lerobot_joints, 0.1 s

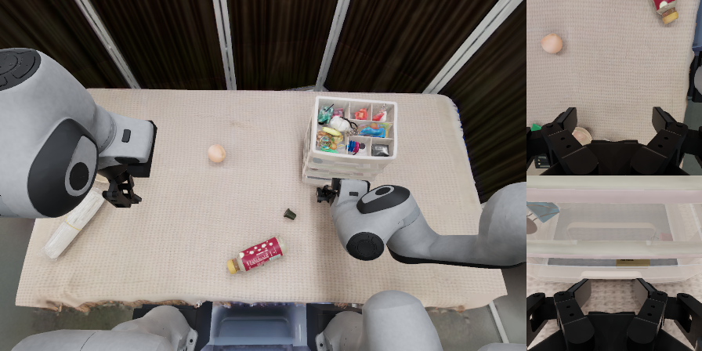R joints 101 -35 -114 -158 -153 143 81, 411 -235 27, 62 -5 -78, -8 -100 1, 54. L joints 1 -41 -1 -154 -1 113 45, 332 246 309, 1 0 -100, -100 -1 -1, 85. Camera 131 -19 860, 36 1 -93, 2 -100 -1
{"right_j1.pos": 100.8, "right_j2.pos": -35.0, "right_j3.pos": -114.5, "right_j4.pos": -158.2, "right_j5.pos": -152.6, "right_j6.pos": 143.0, "right_j7.pos": 81.4, "right_grip.pos": 63, "left_j1.pos": 0.7, "left_j2.pos": -41.1, "left_j3.pos": -0.7, "left_j4.pos": -153.6, "left_j5.pos": -0.7, "left_j6.pos": 113.2, "left_j7.pos": 44.6, "left_grip.pos": 100}

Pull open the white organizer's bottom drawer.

{"right_j1.pos": 94.0, "right_j2.pos": -33.8, "right_j3.pos": -110.2, "right_j4.pos": -164.3, "right_j5.pos": -155.8, "right_j6.pos": 141.3, "right_j7.pos": 83.5, "right_grip.pos": 64, "left_j1.pos": 0.7, "left_j2.pos": -41.1, "left_j3.pos": -0.7, "left_j4.pos": -153.6, "left_j5.pos": -0.7, "left_j6.pos": 113.2, "left_j7.pos": 44.6, "left_grip.pos": 100}
